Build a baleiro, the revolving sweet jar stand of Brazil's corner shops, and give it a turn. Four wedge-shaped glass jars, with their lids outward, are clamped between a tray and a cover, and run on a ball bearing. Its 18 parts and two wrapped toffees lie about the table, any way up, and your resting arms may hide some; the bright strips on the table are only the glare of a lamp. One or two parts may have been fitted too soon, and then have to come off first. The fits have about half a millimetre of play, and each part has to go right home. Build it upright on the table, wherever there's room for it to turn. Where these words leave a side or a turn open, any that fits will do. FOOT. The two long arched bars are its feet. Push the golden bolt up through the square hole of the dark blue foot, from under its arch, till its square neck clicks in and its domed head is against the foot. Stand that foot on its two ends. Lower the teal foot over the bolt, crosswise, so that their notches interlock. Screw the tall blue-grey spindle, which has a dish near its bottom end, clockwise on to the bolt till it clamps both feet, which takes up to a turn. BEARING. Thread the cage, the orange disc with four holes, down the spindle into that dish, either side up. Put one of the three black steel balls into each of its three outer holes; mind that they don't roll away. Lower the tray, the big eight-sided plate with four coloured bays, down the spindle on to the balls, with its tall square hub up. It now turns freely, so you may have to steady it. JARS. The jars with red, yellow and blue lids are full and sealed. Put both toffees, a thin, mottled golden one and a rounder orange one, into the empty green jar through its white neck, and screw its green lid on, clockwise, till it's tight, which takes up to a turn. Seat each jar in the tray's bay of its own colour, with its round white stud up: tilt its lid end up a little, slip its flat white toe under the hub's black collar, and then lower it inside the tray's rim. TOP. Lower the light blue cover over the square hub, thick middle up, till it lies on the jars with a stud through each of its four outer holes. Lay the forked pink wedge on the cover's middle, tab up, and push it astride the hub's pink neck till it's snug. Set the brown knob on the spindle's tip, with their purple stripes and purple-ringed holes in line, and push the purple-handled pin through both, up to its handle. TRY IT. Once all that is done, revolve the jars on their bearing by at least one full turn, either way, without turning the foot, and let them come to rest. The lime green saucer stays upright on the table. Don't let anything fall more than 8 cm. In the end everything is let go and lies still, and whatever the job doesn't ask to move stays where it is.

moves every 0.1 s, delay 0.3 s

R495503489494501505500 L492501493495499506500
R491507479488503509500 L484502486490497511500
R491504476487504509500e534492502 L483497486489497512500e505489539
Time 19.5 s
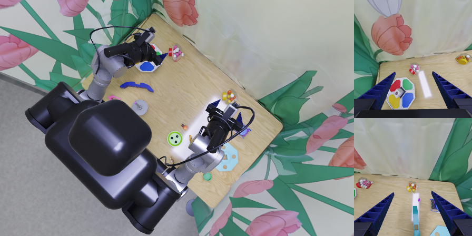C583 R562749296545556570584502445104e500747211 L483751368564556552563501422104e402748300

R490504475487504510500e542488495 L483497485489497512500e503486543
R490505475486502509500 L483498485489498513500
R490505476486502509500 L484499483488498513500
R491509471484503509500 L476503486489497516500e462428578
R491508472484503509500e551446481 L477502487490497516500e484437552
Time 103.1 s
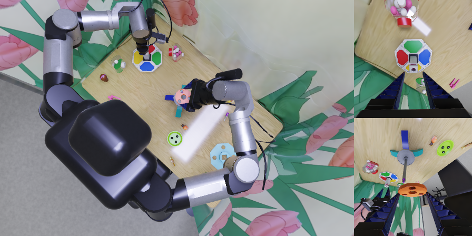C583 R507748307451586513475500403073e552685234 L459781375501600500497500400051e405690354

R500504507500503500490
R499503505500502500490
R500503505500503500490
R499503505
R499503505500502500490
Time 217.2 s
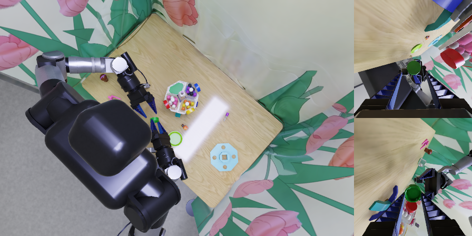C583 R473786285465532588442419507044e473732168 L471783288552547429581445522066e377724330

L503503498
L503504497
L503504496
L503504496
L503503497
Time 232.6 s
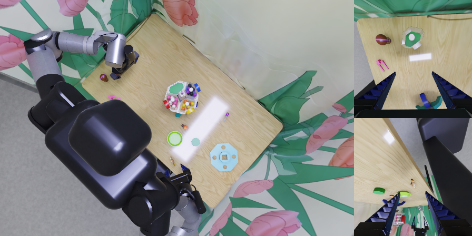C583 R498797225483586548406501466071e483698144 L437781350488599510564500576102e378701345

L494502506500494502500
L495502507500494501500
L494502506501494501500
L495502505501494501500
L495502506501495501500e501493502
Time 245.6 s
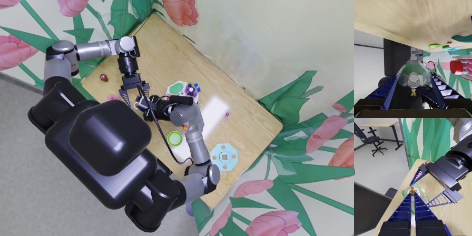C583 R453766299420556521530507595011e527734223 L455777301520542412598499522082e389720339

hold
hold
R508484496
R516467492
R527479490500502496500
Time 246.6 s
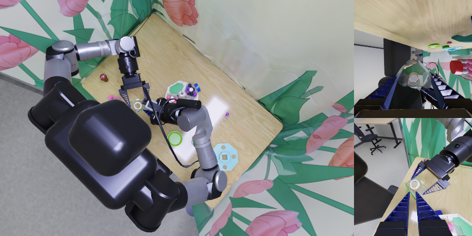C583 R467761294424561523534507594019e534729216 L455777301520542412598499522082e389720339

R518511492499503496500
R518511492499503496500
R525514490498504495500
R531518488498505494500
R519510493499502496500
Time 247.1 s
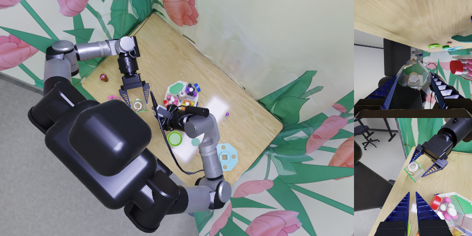C583 R477767289430567525540507592019e537727208 L455777301520542412598499522082e389720339

R519511493499502496500
R525515490498504495500
R531519487497505494500
R519511493499503496500
R520511493499503496500
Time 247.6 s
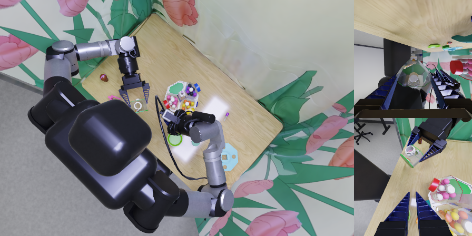C583 R491776283439574527546506588019e538724200 L455777301520542412598499522082e389720339

R525515490498504495500
R531518488498505494500
R519511493499503496500
R520511492498503496500
R525514490498504495500
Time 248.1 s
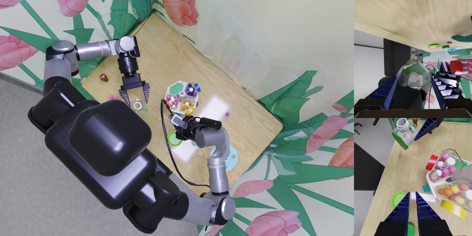C583 R501783279446579528552505585019e539722194 L455777301520542412598499522082e389720339

R527516489498504495500
R519512492499503496500
R515511495499502497500e504492496
R512511496499502497500e505493498
R510511496499502497500
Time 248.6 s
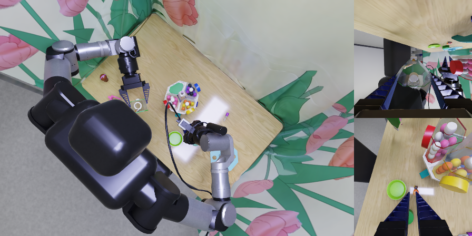C583 R512789275454584529557503582019e539720190 L455777301520542412598499522082e389720339

R507509497
R506508497
R505507498499501499500
R504506498e505493501
R503505499499501499500e506492501
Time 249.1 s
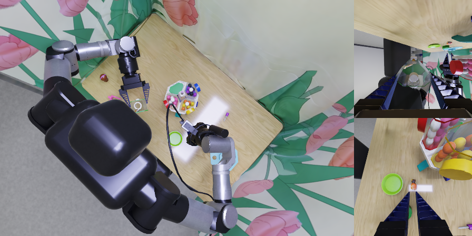C583 R516794273457586529559501581019e540718189 L455777301520542412598499522082e389720339

R505505498
R504504499
R504503499
hold
Re503495500
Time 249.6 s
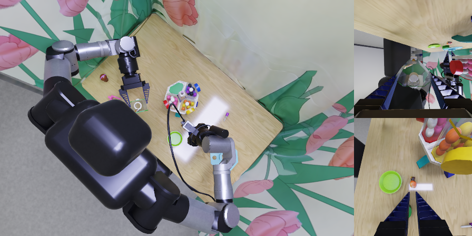C583 R518797273459587529560502580019e541717189 L455777301520542412598499522082e389720339

Re503495500
hold
hold
hold
R500500500500500499531
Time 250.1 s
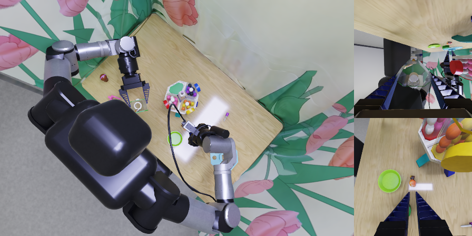C583 R518797272459587529560502580019e542716189 L455777301520542412598499522082e389720339

R500500500500500499531
R499499501500500500520
hold
hold
hold
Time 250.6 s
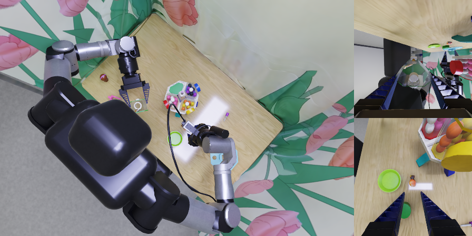C583 R518797273459587529560502580049e541717190 L455777301520542412598499522082e389720339

hold
R496509503500497499500
R493516505500495499500
R492514504500496500500
R495512504
R495511505500498500500e503500508
R495509504e505497508
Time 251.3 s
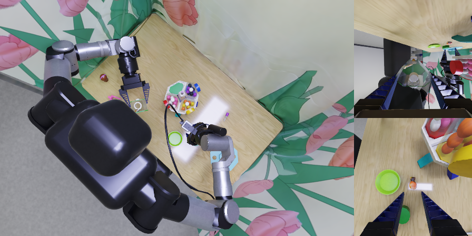C583 R516801274459587527556501583049e541718192 L455777301520542412598499522082e389720339

R498506501
R498505501
R498505502
R497505502
R497505502e504495505
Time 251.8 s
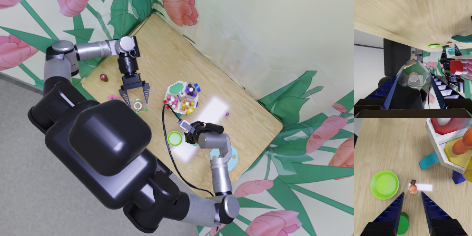C583 R515806275459587526555501584049e542719196 L455777301520542412598499522082e389720339

R497505502e506494505
R499504501
R500502500
hold
hold
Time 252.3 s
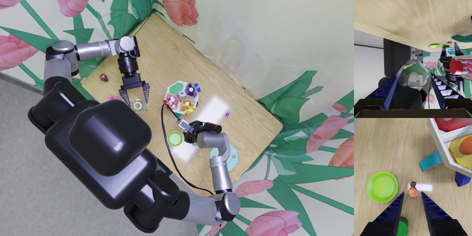C583 R513808276459587526555501584049e542718197 L455777301520542412598499522082e389720339

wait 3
R499500501501500500460
R499500501501500500460
R500500500500500500464
R500500500500500500483
R500500500500500500485
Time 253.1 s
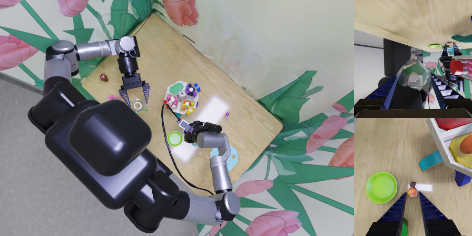C583 R513808276459587526555501584017e542718197 L455777301520542412598499522082e389720339

R500500500500500500485
R500500500500500500485
R500485500
R499470500
R490462503502504502490
R480463503503509505490
R470469501503513507490
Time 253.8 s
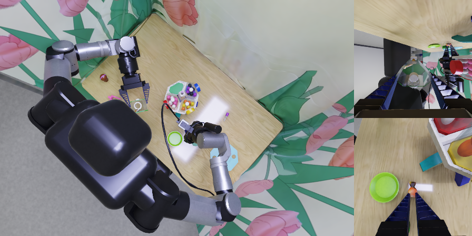C583 R513802276459587526555501583016e543717195 L455777301520542412598499522082e389720339

R466473502504515508490
R462475501504515508490
R463475501504515508490
R462474501504515509490
R462474501504515509490
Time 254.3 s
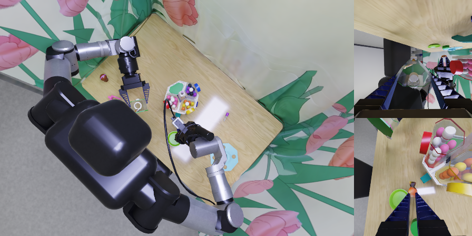C583 R497786277457580543575505565016e541714186 L455777301520542412598499522082e389720339

R475484501493526517490
R490494499482537527490
R501499501478540529490
R503501500477540529490
R502501501477540529490
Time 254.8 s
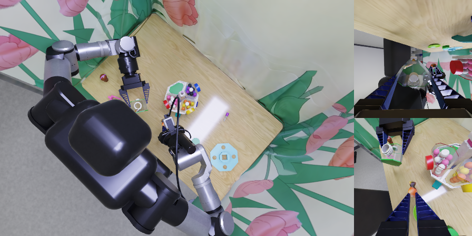C583 R485778278458573553591532527016e534719180 L455777301520542412598499522082e389720339

R502501500477541530490
R502501500477541530490e474517493
R502501500477540529490e472517494
R501501500478540529490
R501501500478541529490
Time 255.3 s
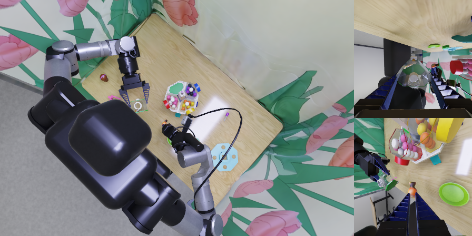C583 R486778278457573554548568446016e524727178 L455777301520542412598499522082e389720339

R501501499477540530490
R501501499477540530490
R488491508488525523490
R473481516500510517490e475514507
R466475520504505516490e475514510
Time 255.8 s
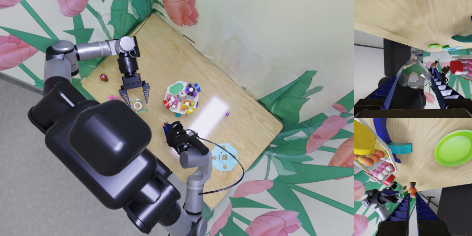C583 R485777278457572555455536418016e510735177 L455777301520542412598499522082e389720339

R466475519503506516490
R466475519504506516490
R466475519504505516490
R466476519504505516490
R466475520504506516490
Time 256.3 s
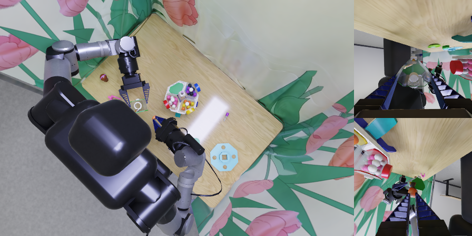C583 R471766288448557564438526426016e498740179 L455777301520542412598499522082e389720339

R475485514502504512490
R485494508501502507490
R492500505501501504490
R493500504501501503490
R493500504500501503490e505499498
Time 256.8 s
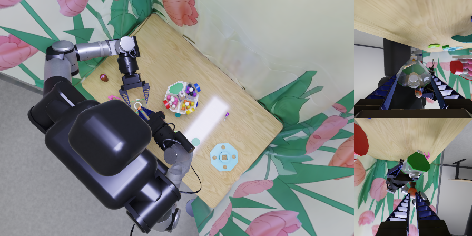C583 R458757296442541570428514432016e488743182 L455777301520542412598499522082e389720339

R493500503500501503490e507499498
R494501502500500503490
R494501503
R496501503500501502490
R498500502
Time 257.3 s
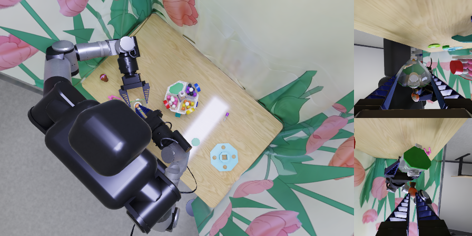C583 R455757298441537572426512434016e488743182 L455777301520542412598499522082e389720339

R499500500e505499498
R498500500e506499498
hold
hold
hold
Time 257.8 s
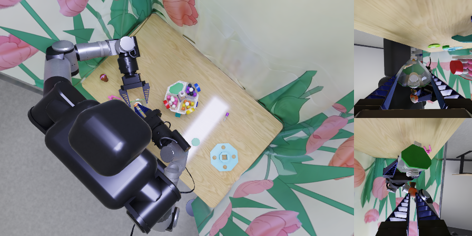C583 R454757298441536573425511434016e487743182 L455777301520542412598499522082e389720339

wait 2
R501505500
R501510500
R501512501
R500511501
R500509501
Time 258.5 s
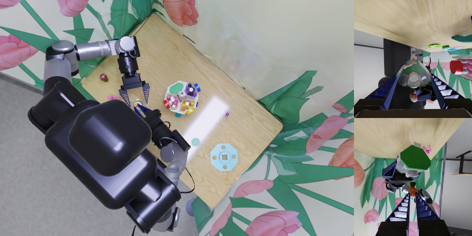C583 R454759299441536573425511434016e488743182 L455777301520542412598499522082e389720339

R499508502e507500501
R499506502e508500501
R499504500
R500504500
R500505501
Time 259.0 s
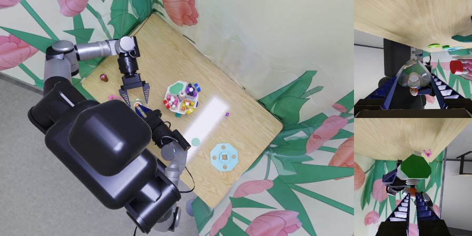C583 R454763299441536573425510434016e489743182 L455777301520542412598499522082e389720339

R500506501
R500504501
hold
hold
hold
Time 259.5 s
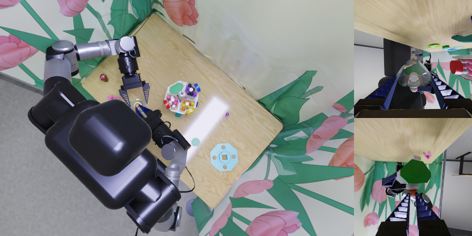C583 R454766299441536572425510434016e490743182 L455777301520542412598499522082e389720339

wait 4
R500500500500499500540
R500500500500499500540
R500501500500500499540
R500501500500500499527
R500499500500500500513
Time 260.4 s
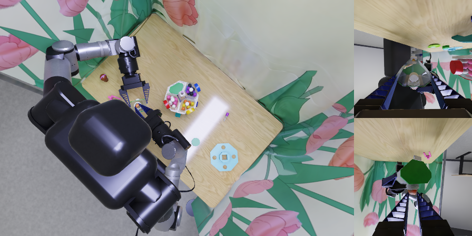C583 R454765300441535572426510434042e490743183 L455777301520542412598499522082e389720339

R500499500500500500505
hold
hold
hold
R506485491
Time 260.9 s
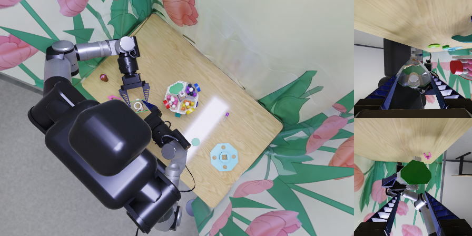C583 R454766300441536572426511434068e491742182 L455777301520542412598499522082e389720339

R513469481
R524480481496501497500
R531499484492501494500
R531505488492501493500
R531508490492502492500
R532512490491502492500e515497501
R533513490490501492500
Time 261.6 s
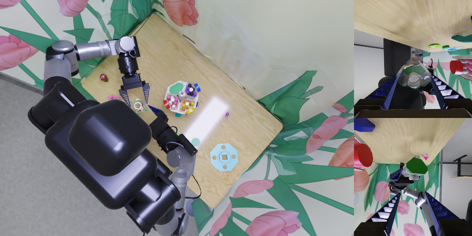C583 R465760291444546569426508434068e498739178 L455777301520542412598499522082e389720339

R534512490490502492500
R534512490490502491500
R532513490491501492500
R533513490491501492500
R534514489489502492500
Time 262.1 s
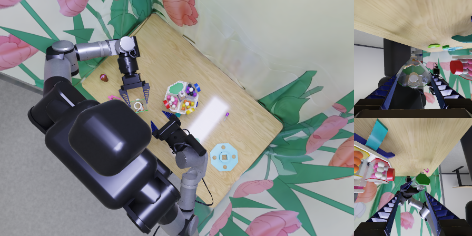C583 R481767285453565560424506435068e508737179 L455777301520542412598499522082e389720339

R533513490490502492500
R532514488489502492500e514497508
R532515485488502491500e513497508
R525512488491502493500
R524513486490502493500
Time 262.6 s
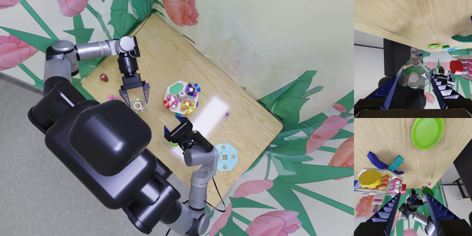C583 R498774278466582546424504436068e518734182 L455777301520542412598499522082e389720339

R526516481487502491500
R519512486490501493500
R517512486490501493500
R523516481488502491500
R517512485491501494500e517488502
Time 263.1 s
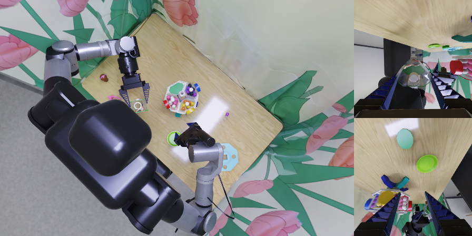C583 R509780272478592532422503437068e524731184 L455777301520542412598499522082e389720339

R516512486491501494500e519486503
R519513484490501493500
R518513485490501493500
R510507492494501496500
R506508494496500498500e512489502
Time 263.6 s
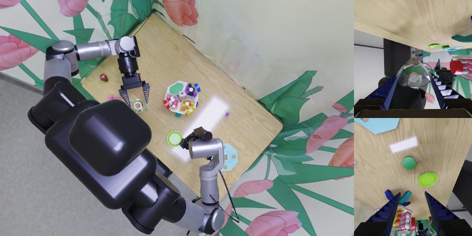C583 R519787263491598515421502439068e531727187 L455777301520542412598499522082e389720339

R507510494496501498500e514487501
R508511493496501497500
R506509495497500498500
R505507496497500498500
R505505497e508492503
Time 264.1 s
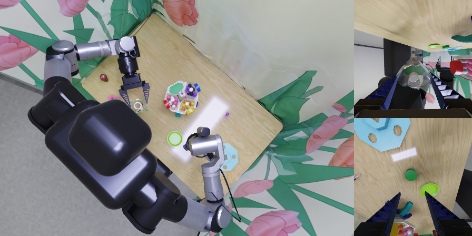C583 R523791260497600506420501440068e535724189 L455777301520542412598499522082e389720339

R503505497498500499500e509491502
R504505496
R503505497498501499500
R504505497
R502503498e504495502
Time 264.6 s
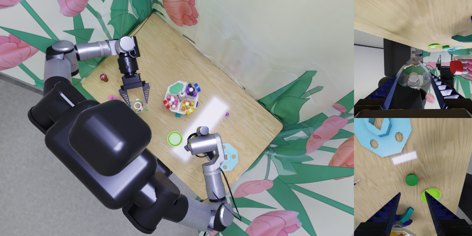C583 R525794258499600502420501440068e537722190 L455777301520542412598499522082e389720339

Re505495502
hold
hold
hold
hold
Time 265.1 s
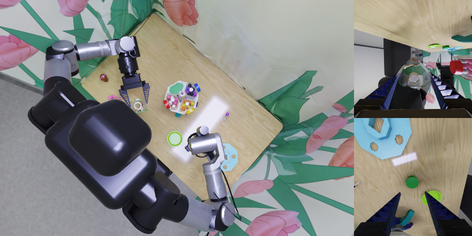C583 R526795257500600502420501440068e538721190 L455777301520542412598499522082e389720339

R502510499
R503518499499500499500
R502517498
R500514499
R500513499
R499512498
R499508499
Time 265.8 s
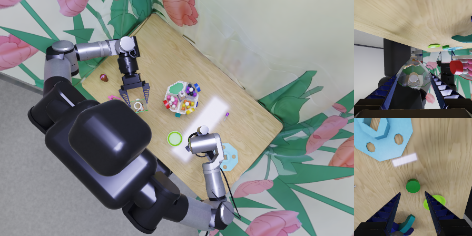C583 R527802257501600501420501441068e537723190 L455777301520542412598499522082e389720339

R499506499
R499506500
R499507500
R499507500
R499507499
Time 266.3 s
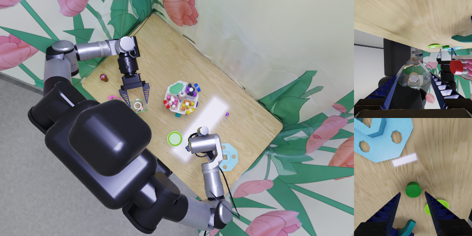C583 R527805257501600501420501441068e536724190 L455777301520542412598499522082e389720339

R499505499
R499502500
hold
hold
hold
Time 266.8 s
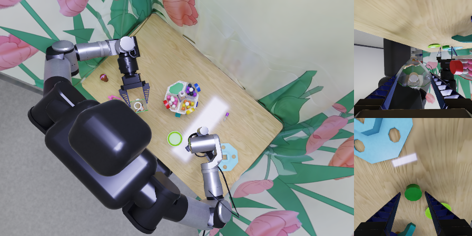C583 R527807257501600501420501441068e535725190 L455777301520542412598499522082e389720339

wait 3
R500501500500500500460
R500501499500500500460
R500500500500500500460
R500500500500500500460
R500500500500500500460
R500500500500500500460
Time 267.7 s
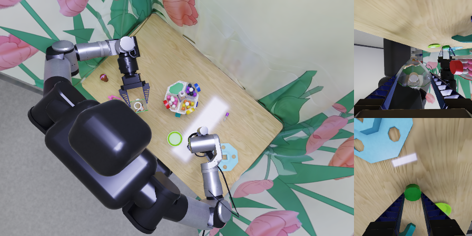C583 R527808257501600501420501441044e535725190 L455777301520542412598499522082e389720339

R500485500 L500500500498498508490
R499470500 L500500500496497515490
R502476503 L500500500497498510490
R492480509502496501490 L500501500497498509490
R483477512502493502490 L500501500496497512490
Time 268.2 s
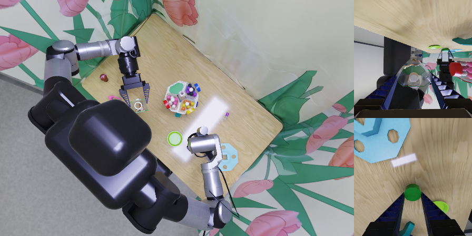C583 R526802256500600500420500441044e536724191 L455777301518542411596510524082e390720339

R484477514503493501490 L500500500496497511490
R480481515503493502490 L500500500498499505490
R475483518502492503490
R471483520503490503490e508498524
R482489513502493501490e510493516 Le502495504
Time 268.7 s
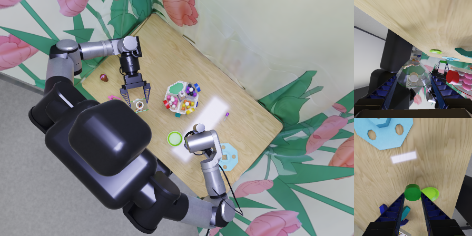C583 R520792261498600503426500433044e539722194 L455777301515540410593526527082e393720340

R483489511502493501490 Le502494505
R477486514502492502490
R471483519503490503490
R482489513502493502490e508492520
R482489512502493502490e509489521
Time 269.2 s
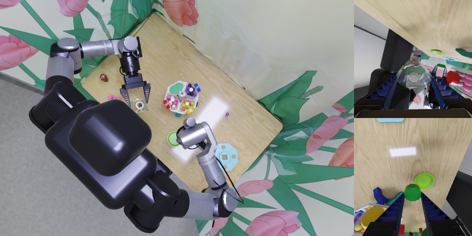C583 R507786269493600506436500423044e541721204 L455777301515540410593526527082e393719341

R478487514502492501490
R472484518503490502490
R482489512501493502490
R483489512501494502490e505488522
R478487515502492502490e505486528
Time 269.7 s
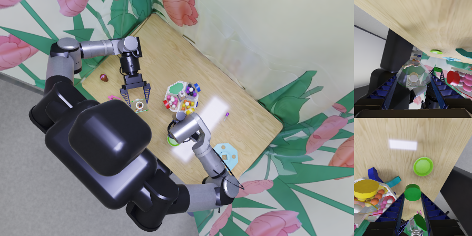C583 R495778277487599509449501414044e542720217 L455777301515540409593526527082e393719341

R474484518503490502490
R482490512502494501490 Le501495504
R483490512502494501490 Le501495504
R478487515502492502490e498487527
R472483518502490503490e497484532
